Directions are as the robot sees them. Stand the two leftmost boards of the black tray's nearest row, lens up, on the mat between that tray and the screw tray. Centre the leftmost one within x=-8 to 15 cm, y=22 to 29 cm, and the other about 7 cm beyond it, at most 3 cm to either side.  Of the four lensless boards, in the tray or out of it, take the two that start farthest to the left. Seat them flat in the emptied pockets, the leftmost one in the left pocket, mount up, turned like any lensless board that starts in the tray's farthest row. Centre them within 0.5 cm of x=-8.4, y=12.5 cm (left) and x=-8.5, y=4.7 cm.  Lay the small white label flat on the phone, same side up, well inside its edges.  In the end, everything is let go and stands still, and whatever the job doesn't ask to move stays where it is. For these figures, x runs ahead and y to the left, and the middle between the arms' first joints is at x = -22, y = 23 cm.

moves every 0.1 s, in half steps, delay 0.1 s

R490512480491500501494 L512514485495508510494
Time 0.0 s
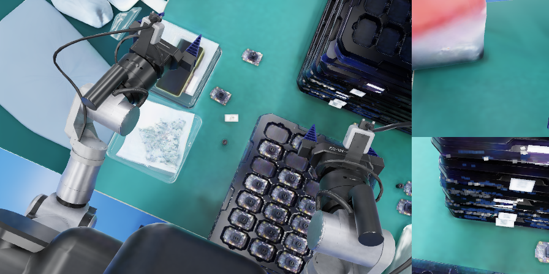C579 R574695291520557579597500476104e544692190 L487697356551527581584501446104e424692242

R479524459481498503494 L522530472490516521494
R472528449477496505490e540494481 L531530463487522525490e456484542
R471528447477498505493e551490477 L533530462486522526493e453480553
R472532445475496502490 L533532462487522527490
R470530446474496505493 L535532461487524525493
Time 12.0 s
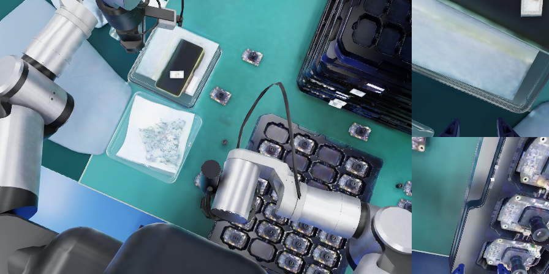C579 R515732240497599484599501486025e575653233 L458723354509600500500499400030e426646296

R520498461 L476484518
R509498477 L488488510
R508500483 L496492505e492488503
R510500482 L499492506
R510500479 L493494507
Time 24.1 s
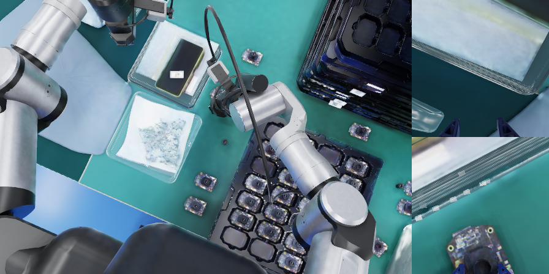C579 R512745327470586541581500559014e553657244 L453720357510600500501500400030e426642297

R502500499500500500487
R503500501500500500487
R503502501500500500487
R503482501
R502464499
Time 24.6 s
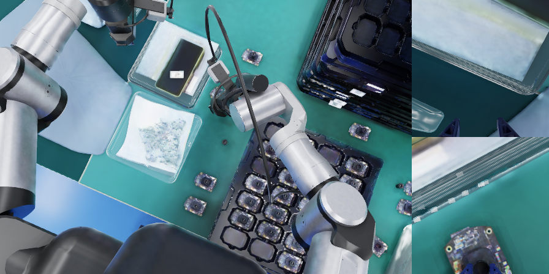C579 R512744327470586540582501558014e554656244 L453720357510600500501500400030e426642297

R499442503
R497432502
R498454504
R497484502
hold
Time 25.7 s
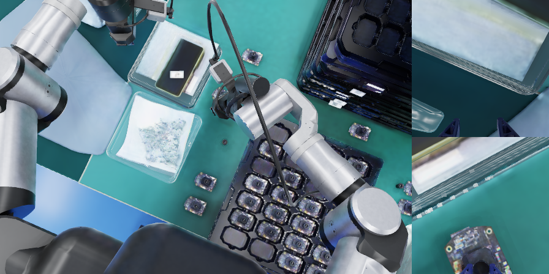C579 R513733320470586541581500559014e566651240 L453720357510600500501500400030e426642297

R501502431
R499500432500494500490
R501500431500494500490
R501502431e536514456
R501502431498494501490e533516455
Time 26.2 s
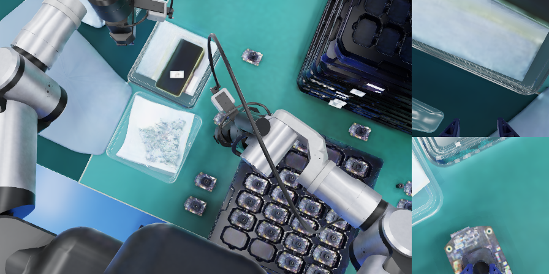C579 R515734302470587540579499561014e577652231 L453720357510600500501500400030e426642297

R500500433
R504498436501496502490
R502500432
R501502431498496501490
R501500431
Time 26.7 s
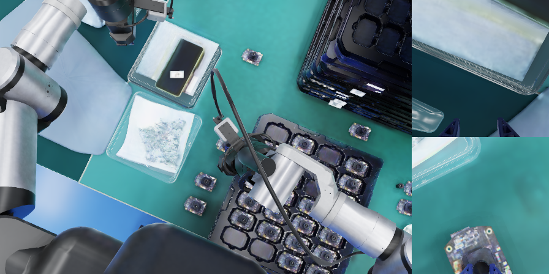C579 R516733285467586539577500564014e585654220 L453720357510600500501500400030e426642297

R504500431500496500490
R502502430
R502502430498496501490
R501500431498494501490
R502500432e516508447
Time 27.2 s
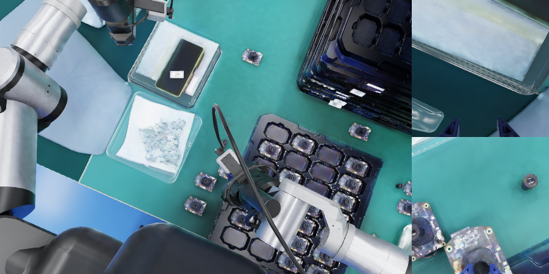C579 R518733268467586538575500567014e591653208 L453720357510600500501500400030e426642297

R502500432500496500490e514508444
R502500432
R502500432
R502502430
R504502431
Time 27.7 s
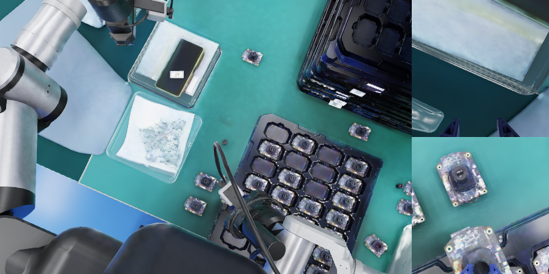C579 R519733251466586538574499568014e595653195 L453720357510600500501500400030e426642297

R502500430
R501500431
R499500458
R499502465
R502500463
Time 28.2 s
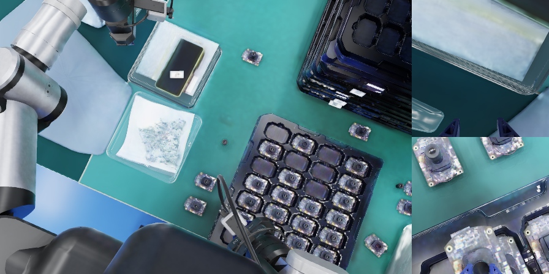C579 R520733238466586538573499568014e596651184 L453720357510600500501500400030e426642297

R500502455
R499502472
R499510484
R501516490
R501518490
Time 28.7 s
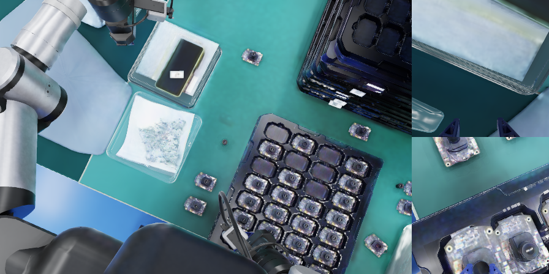C579 R520735232466586537573500568014e596650179 L453720357510600500501500400030e426642297

R499516491
R498512494
R500512493
R498512494e494508487
R498512494
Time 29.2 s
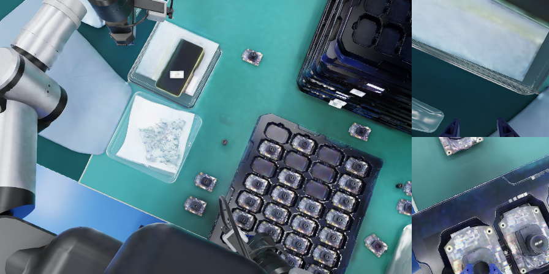C579 R520738230466586537573500568014e596651177 L453720357510600500501500400030e426642297

R501508497
R500504500
hold
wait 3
R501506502
R501508502
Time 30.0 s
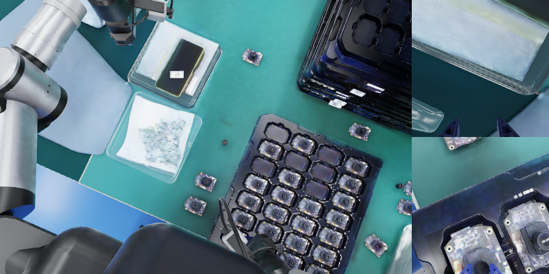C579 R520740230466586537573500568014e595652176 L453720357510600500501500400030e426642297

R501510502
R500512500
R499512498
R499512498
R499512498
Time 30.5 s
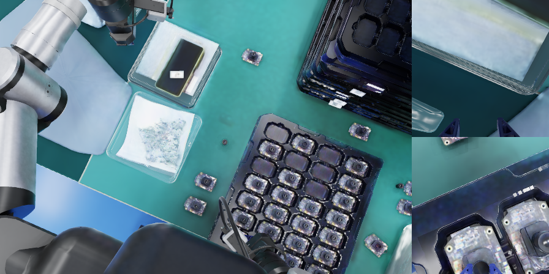C579 R521742230466586537573500568014e595653176 L453720357510600500501500400030e426642297

R499508498
hold
hold
hold
R500500500498498501514
R500500500498498501510
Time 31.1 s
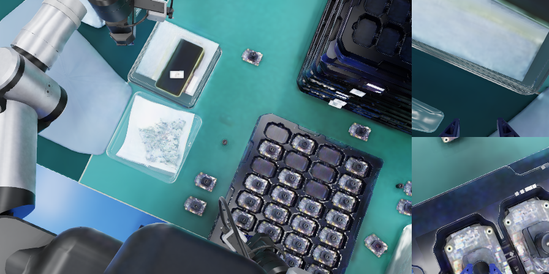C579 R520743230465586536573501568016e594653176 L453720357510600500501500400030e426642297

R503500501502500499507
hold
hold
hold
R499474503
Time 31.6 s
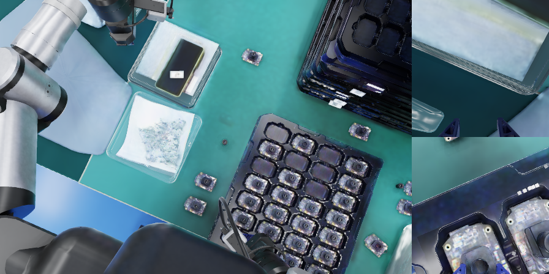C579 R520744230466586537573500568024e595652177 L453720357510600500501500400030e426642297

R499448503
R513446520
R527456535
R541476550
R544494555
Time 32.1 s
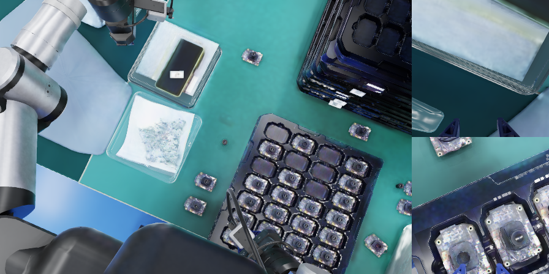C579 R525733234465586536573501568024e598644180 L453720357510600500501500400030e426642297

R553502556
R553502556
R553502556
R554502555
R554502555502502499500
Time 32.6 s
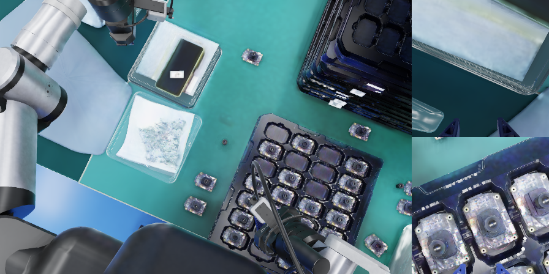C579 R537734248465586536573501569024e601637185 L453720357510600500501500400030e426642297

R554504555
R553504554e501496516
R553502554e499500517
R550502556
R550502556502504499500
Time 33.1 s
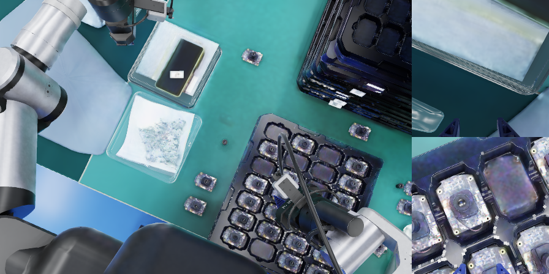C579 R550734261465586537573501568024e601634190 L453720357510600500501500400030e426642297

R551504553
R551502553
R552502555
R552504555
R548502550
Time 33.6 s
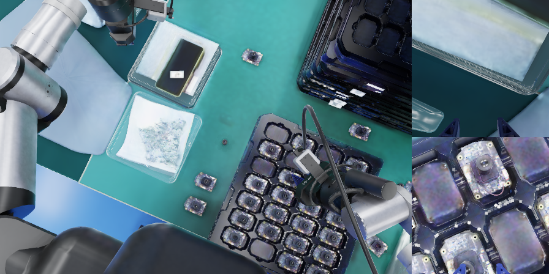C579 R562735274465586537574501568024e600635197 L453720357510600500501500400030e426642297

R541502542
R532502534
R517502520
R515500516
R515502516
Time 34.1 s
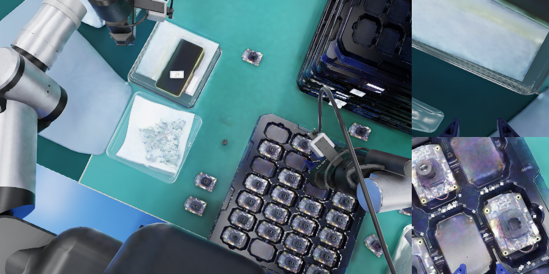C579 R569735281466586537574500567024e599637201 L453720357510600500501500400030e426642297

R516500518
R513502513
R510500512
R509500511
R508500509e497514502
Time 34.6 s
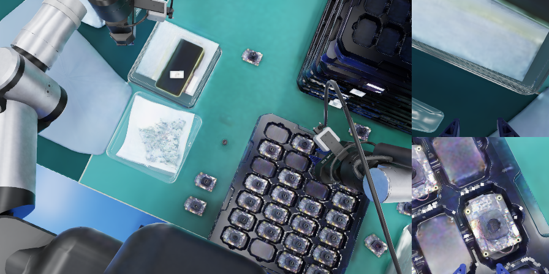C579 R572735285466586538574500567024e598639203 L453720357510600500501500400030e426642297

R508502509e497514502
R507504507
R505502504
hold
hold
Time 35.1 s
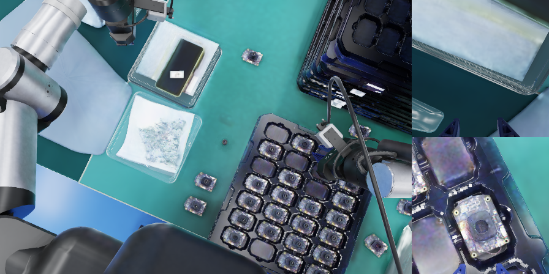C579 R574735286466586538574500567024e597641204 L453720357510600500501500400030e426642297

hold
R489520512500502500500
R481538522
R478540521
R486534519499502498500
R491522513
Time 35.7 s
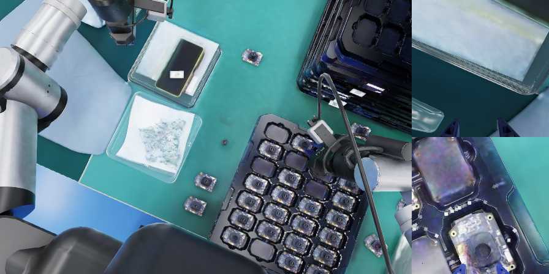C579 R570743290466586538575500566024e595645208 L453720357510600500501500400030e426642297

R494514509
R500508504500500500477
R499504503500500500477
R500502500500502500487
R501502497500500500487
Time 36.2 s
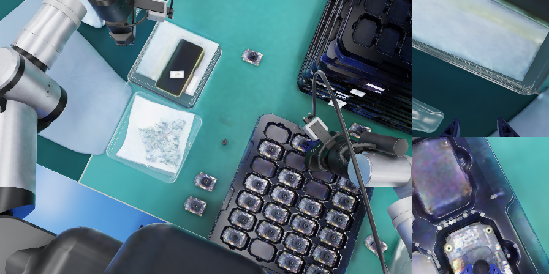C579 R569744292467586538576500565014e594647210 L453720357510600500501500400030e426642297

R501502497500500500487
R501486497
R501468497
R501448502
R498436504
